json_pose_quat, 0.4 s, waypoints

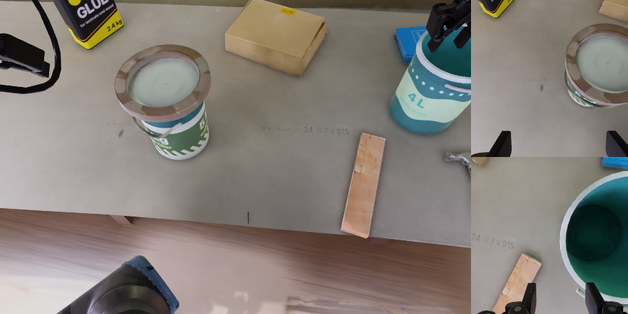R 601 -353 293, 11 2 -99, 23 -97 1, 49. L 376 359 410, 48 0 -88, -2 -100 0, 88. Camera 54 -9 743, 50 8 -86, 9 -99 -4
{"right": {"position": [0.601, -0.353, 0.293], "rotation": [0.003, -0.991, -0.117, -0.057], "gripper": 0.049}, "left": {"position": [0.376, 0.359, 0.410], "rotation": [0.000, 0.969, -0.009, 0.245], "gripper": 0.088}}

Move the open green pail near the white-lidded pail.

{"right": {"position": [0.641, -0.352, 0.273], "rotation": [0.000, -0.988, -0.154, 0.000], "gripper": 0.050}}
